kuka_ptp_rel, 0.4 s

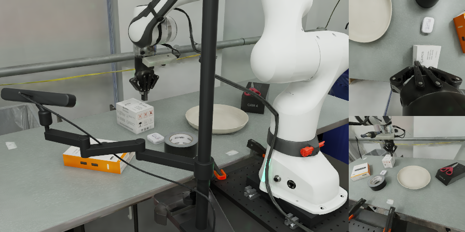R joints -14 35 20 -104 -12 137 5, 641 65 113, -3 4 -100, -14 99 5, 0. Camera -486 691 601, 76 -51 -41, -56 -83 0

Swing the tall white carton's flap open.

PTP_REL {A1 0.27, A2 0.54, A3 -0.41, A4 -0.86, A5 -0.24, A6 1.42, A7 0.21}
GRIP(0.0)
